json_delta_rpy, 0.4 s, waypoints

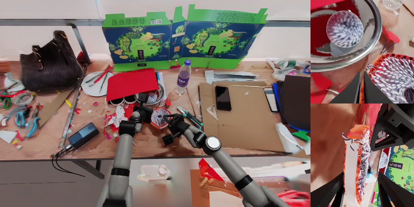R 620 8 53, 64 63 -44, 32 30 90, 43. L 691 86 31, 64 -49 -59, -46 -86 22, 5. Base. Camera 247 97 790, 54 -4 -84, -4 -100 3

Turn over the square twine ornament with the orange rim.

{"right": {"position": {"x": 0.1, "y": 0.2, "z": -0.6}, "rotation": {"roll": -0.2, "pitch": 0.0, "yaw": 0.1}, "grip": 0.26}, "left": {"position": {"x": -4.8, "y": 4.1, "z": -10.2}, "rotation": {"roll": 0.7, "pitch": 1.2, "yaw": 0.4}}}
